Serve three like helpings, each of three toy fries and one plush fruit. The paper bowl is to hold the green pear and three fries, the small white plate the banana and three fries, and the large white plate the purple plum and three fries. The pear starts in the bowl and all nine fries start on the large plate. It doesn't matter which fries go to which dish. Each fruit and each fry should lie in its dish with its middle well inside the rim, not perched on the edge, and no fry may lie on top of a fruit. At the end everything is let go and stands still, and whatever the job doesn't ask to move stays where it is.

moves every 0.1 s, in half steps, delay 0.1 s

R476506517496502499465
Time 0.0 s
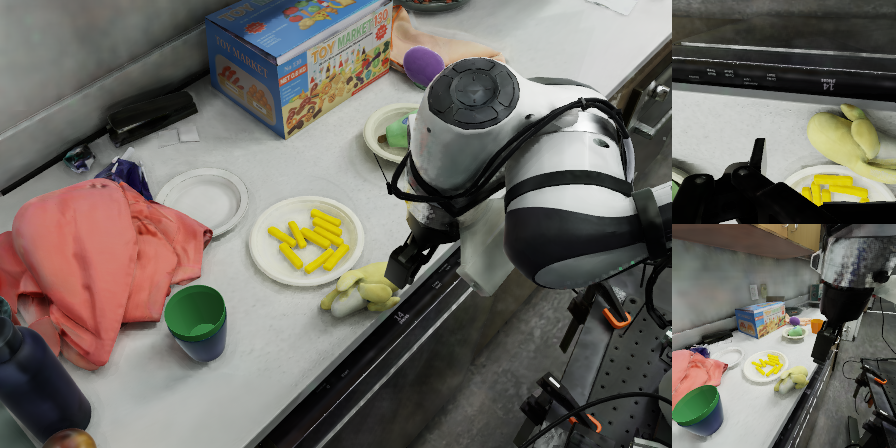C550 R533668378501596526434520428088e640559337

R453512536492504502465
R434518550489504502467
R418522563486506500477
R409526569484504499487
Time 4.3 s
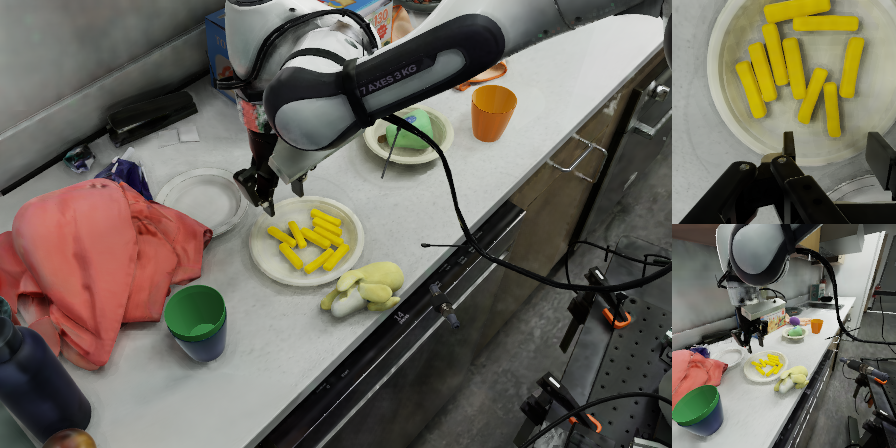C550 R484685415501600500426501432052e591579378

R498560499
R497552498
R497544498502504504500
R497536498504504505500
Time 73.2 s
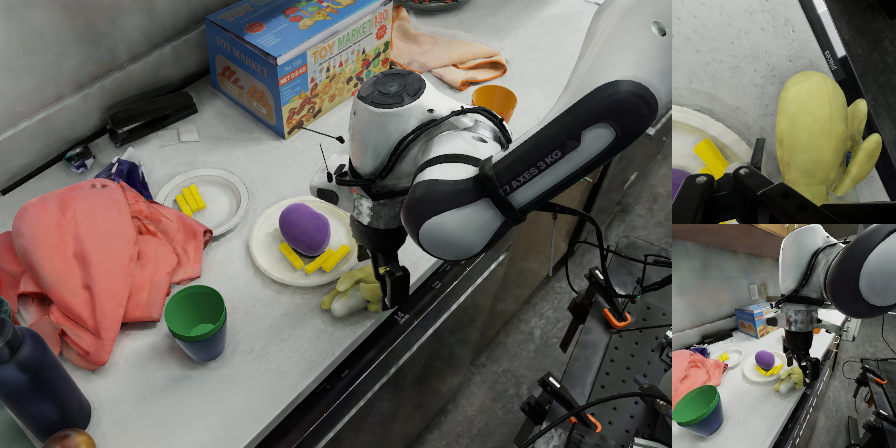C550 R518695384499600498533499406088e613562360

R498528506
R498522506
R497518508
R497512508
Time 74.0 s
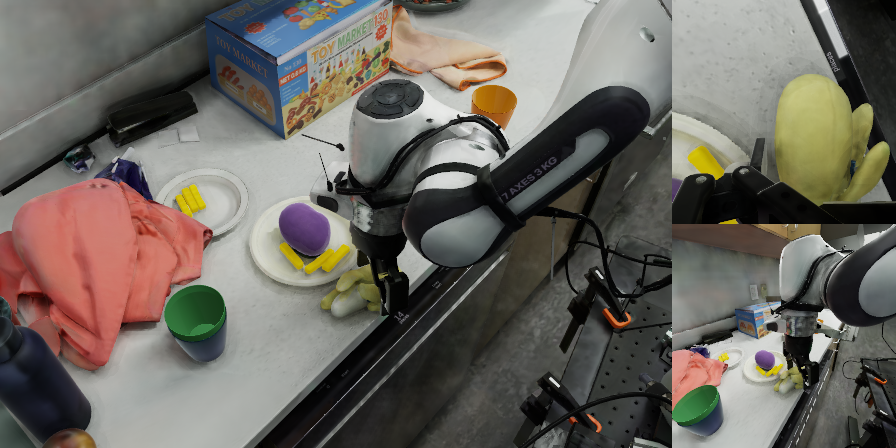C550 R518698384499600499533499406088e611563362

R496506502
R494504501
R494500498
R494498498
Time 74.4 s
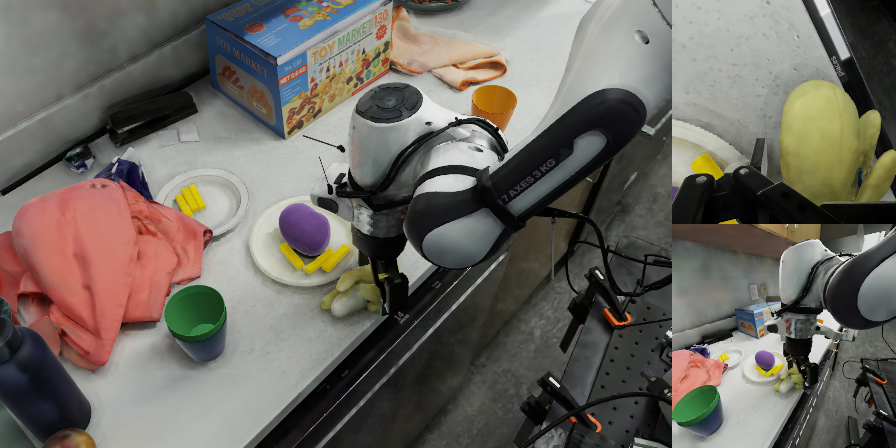C550 R518699385500600500532500405088e611564363

R497496498
hold
hold
hold
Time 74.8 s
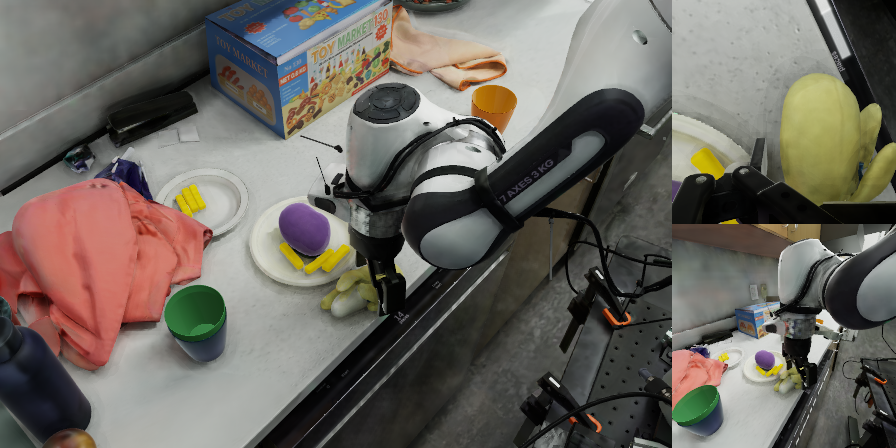C550 R517699385500600500532500405088e610564363

hold
R503500499499500497460
R503500499499500497460
R503500499499500497460
R503500499499500497460
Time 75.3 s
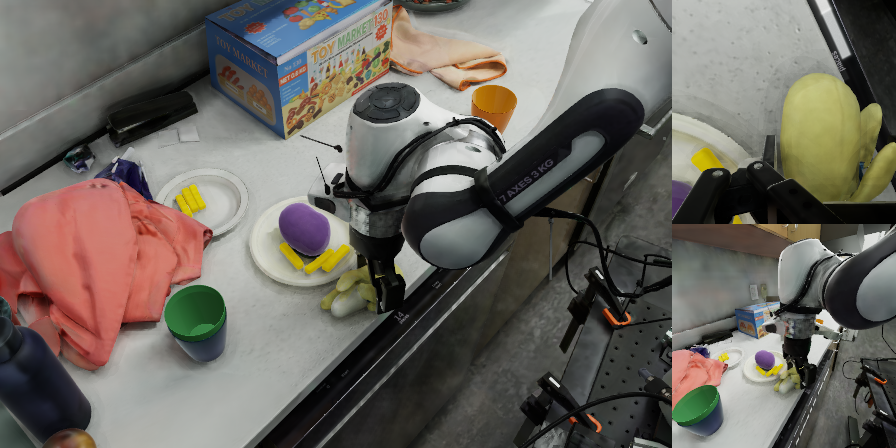C550 R517699385500600500532500405071e610564363

R503500499500500500460
R503500499500500500460
R501500498500500500460
R501500498500500500460
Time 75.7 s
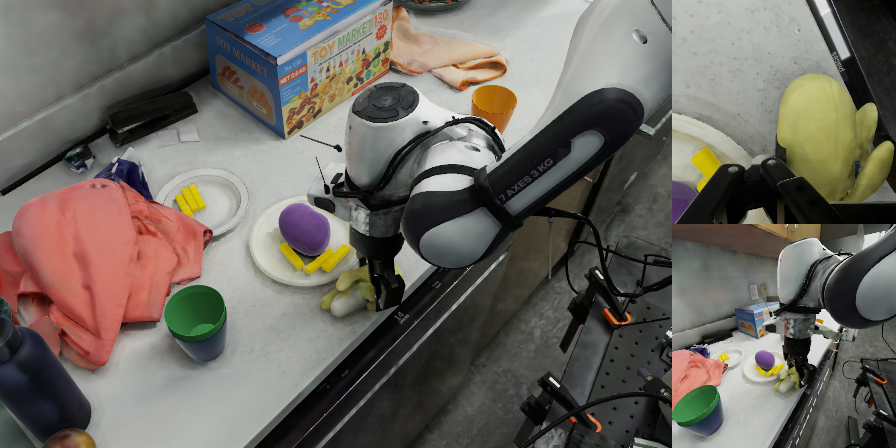C550 R517699385500600500532500405062e610564363

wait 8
R502482501
R502464501
R492448502500508500490
R482434502500516500490
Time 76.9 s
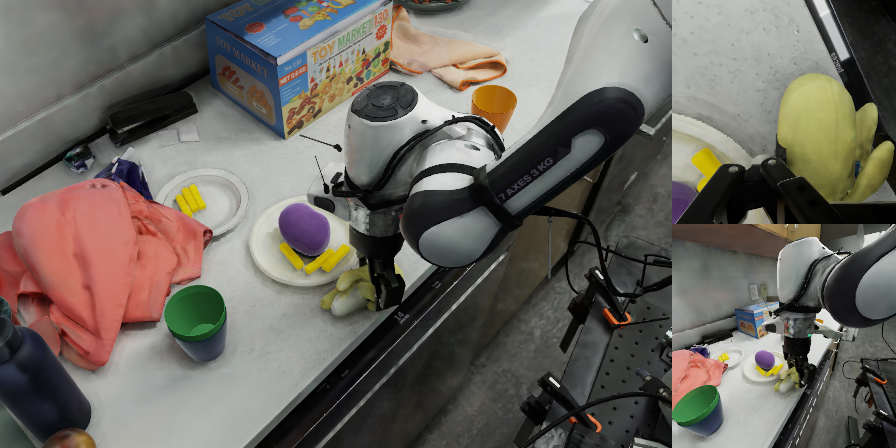C550 R517698385501600500532499405062e611564362

R456438501499528502490
R434448501501540503490
R415466500498548503490
R403482504498552503490
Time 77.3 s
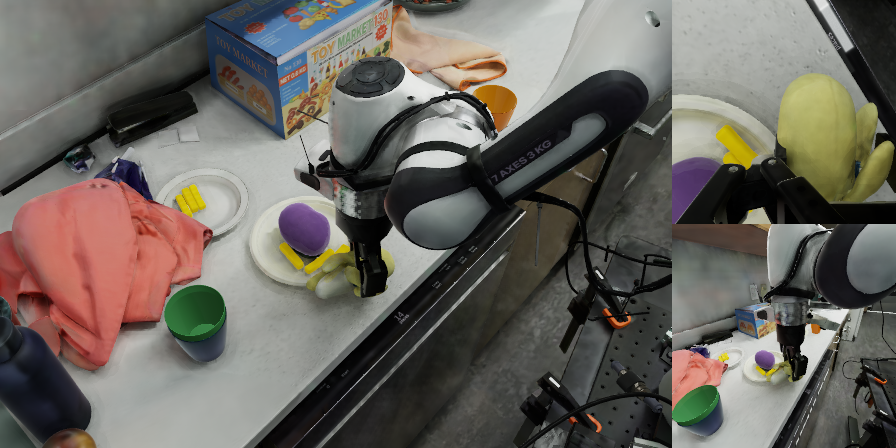C550 R510689385499600501514501401062e610564362

R396496511497554501490
R391504515497554501490
R387506519496554499490
R385506523497554501490
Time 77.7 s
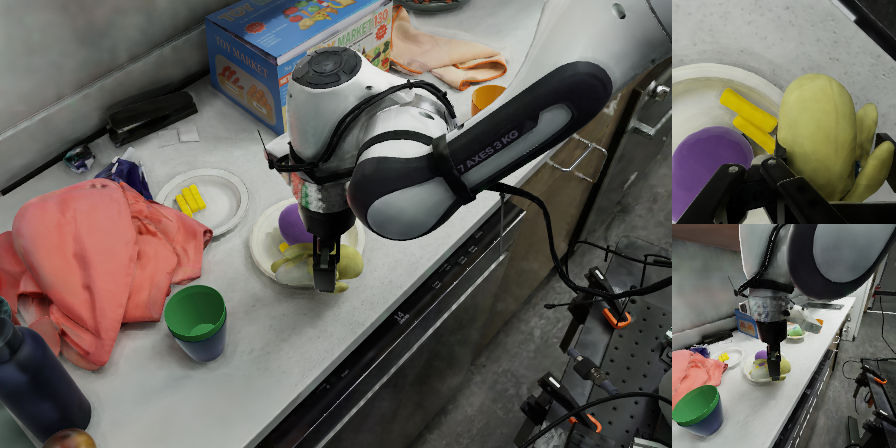C550 R499687386498600501490500401062e604567366

R386504531497556501490
R388504539497556501490
R393502550497556501490
R397502558497554501490
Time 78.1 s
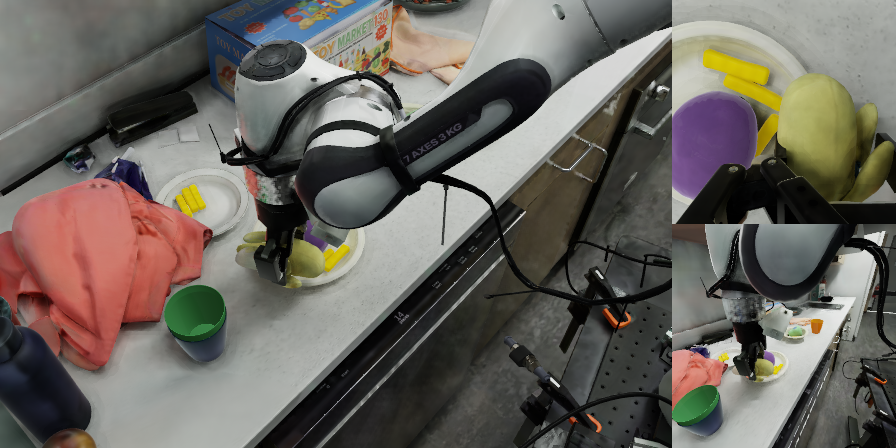C550 R483687390498600500459499409062e594574372

R403500567499554502490
R409500573499554502490
R416500580499556502490
R421500584499556502490
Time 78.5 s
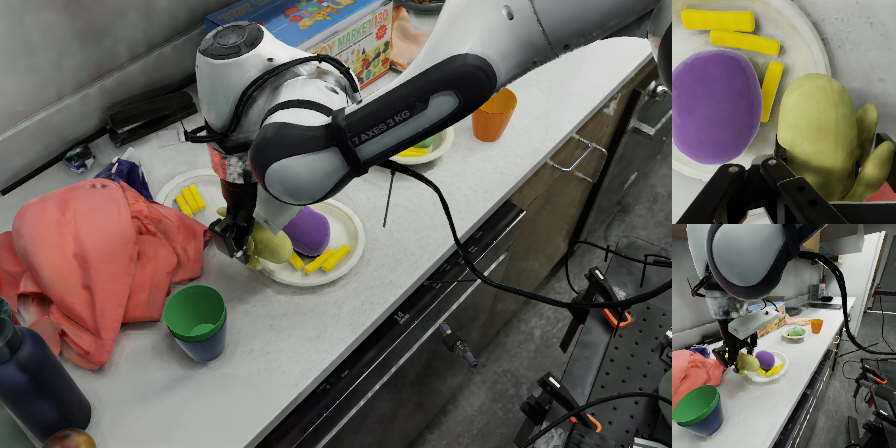C550 R472687400497600500435498424062e586582376

R427498588499556502490
R430498588499554502490
R432500589499554502490
R433502583498552503490
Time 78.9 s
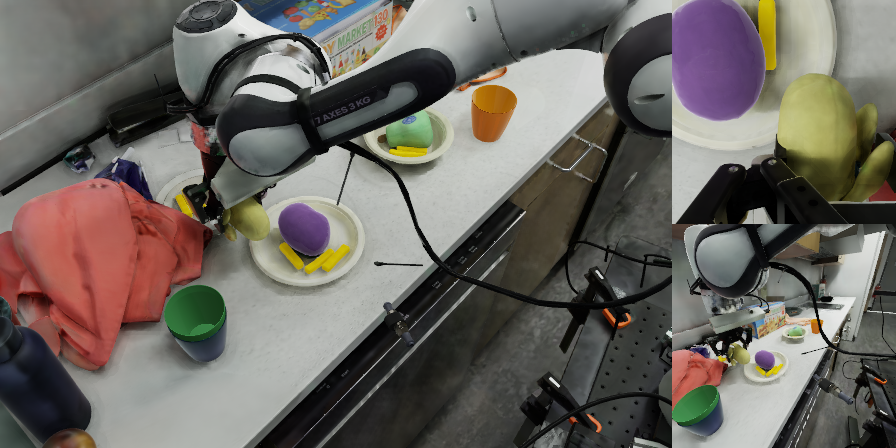C550 R465687413498600502416499446062e579591379

R444504561498538503490
R449510550495530504490
R454512539495526504490
R458512537495522504490
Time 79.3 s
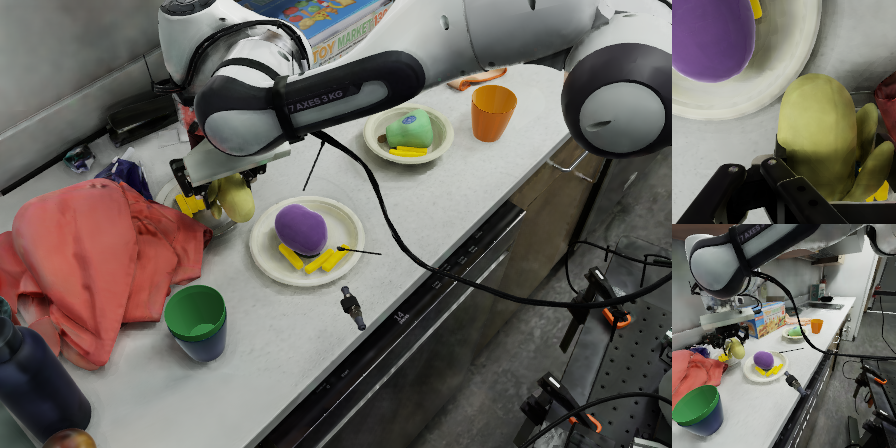C550 R460688422498600503407499463062e574599381

R465510527495516504490
R470514518495510504490
R474516509495504504490
R478516507
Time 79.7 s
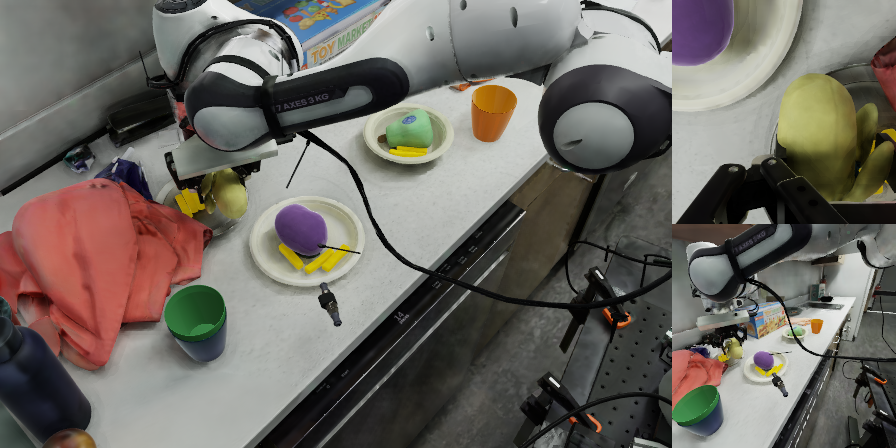C550 R458691426498600503405499469062e571605383

R481516506
R481514506
R484514506
R484512506
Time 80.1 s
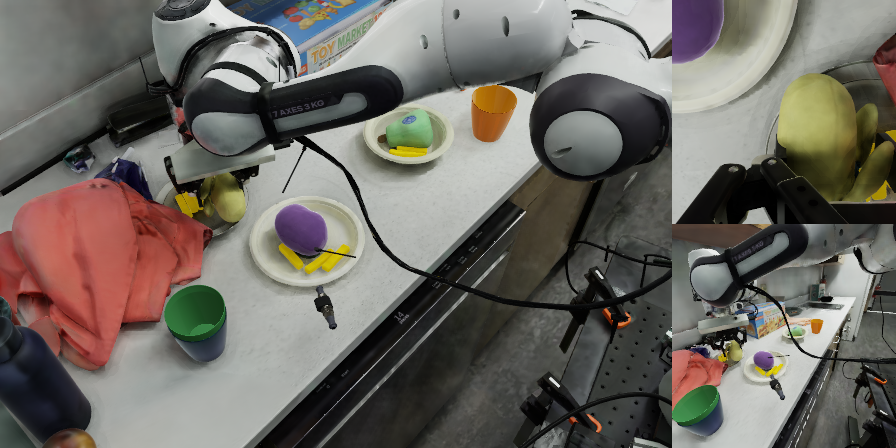C550 R457694427498600502405499469062e570607383

R485506504
R485502504
R485498504
R486498503
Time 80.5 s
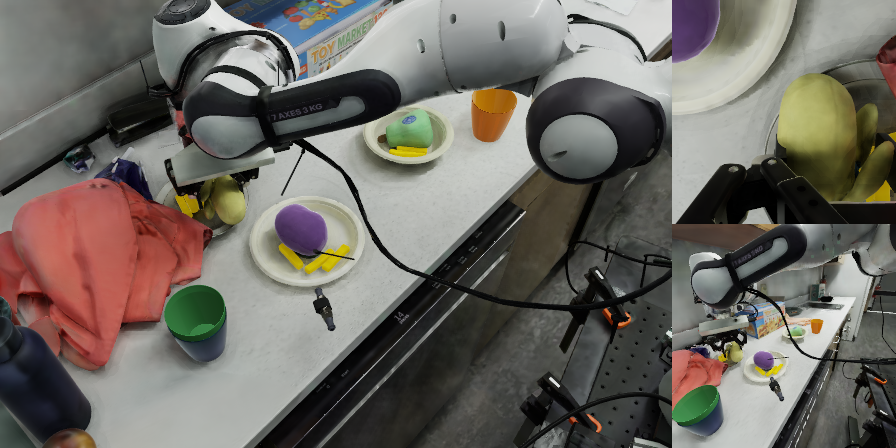C550 R457695427498600502405499469062e570609383

R486498503
R489498502
R492500502
R494500501
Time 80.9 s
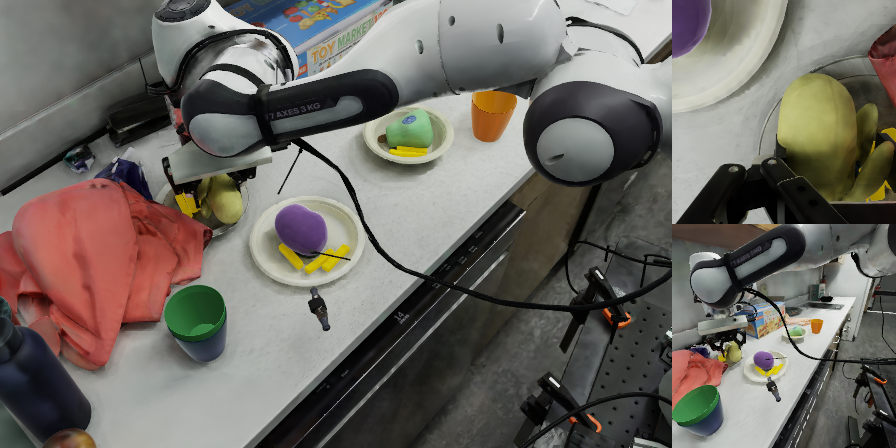C550 R456695427496600501405497470062e569609383

hold
hold
hold
hold
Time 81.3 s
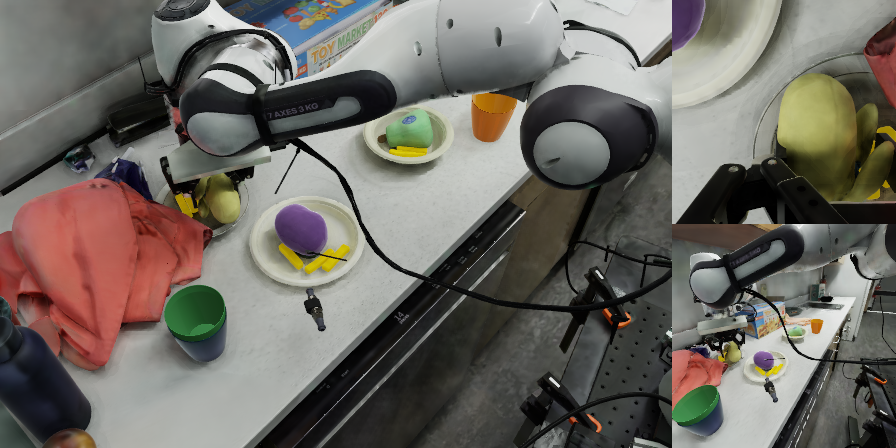C550 R455695427496600501405496469062e569611384

hold
hold
R503498499501502498517
R503498499501502498517
R503498499501502498517
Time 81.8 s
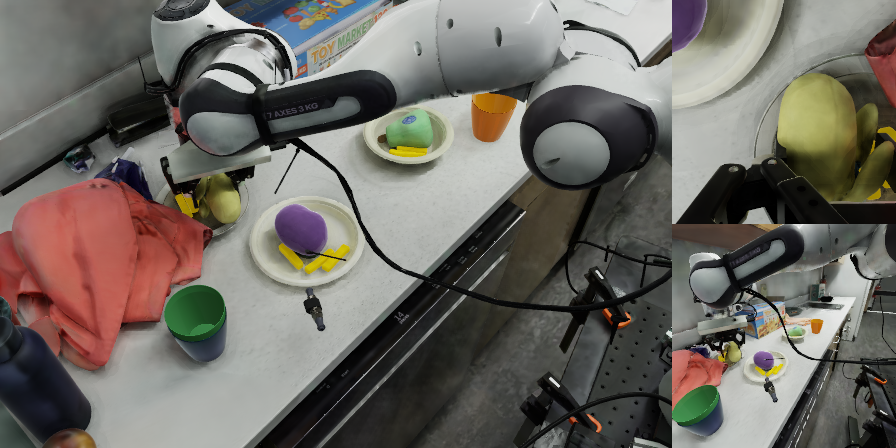C550 R455695427496600501405497469067e569611384

R500500500502502501512
hold
hold
hold
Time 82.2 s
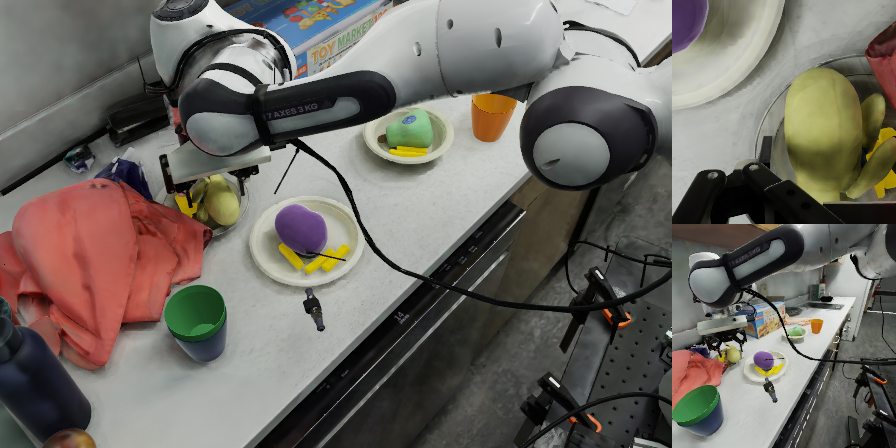C550 R455695427497600501405497469079e569611383

hold
hold
hold
hold
